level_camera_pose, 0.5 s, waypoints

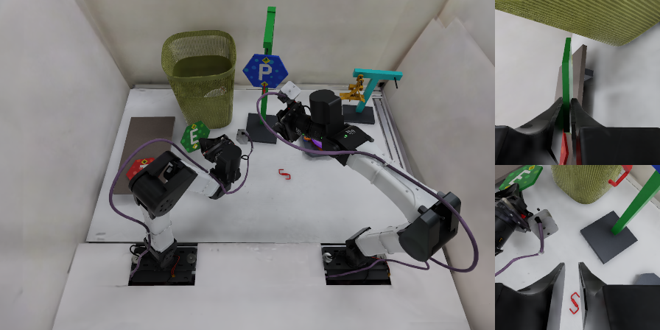R 90 666 522, -68 40 62, 65 -8 76, 16. L -149 810 564, -40 8 91, 44 89 12, 6. Camera 943, 0 87 50, 100 0 0
R523666381432540562565492576016 L463703391460508591544589512006

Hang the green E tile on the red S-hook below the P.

R521668373455563563587515547022 L485702374488510599576565503000
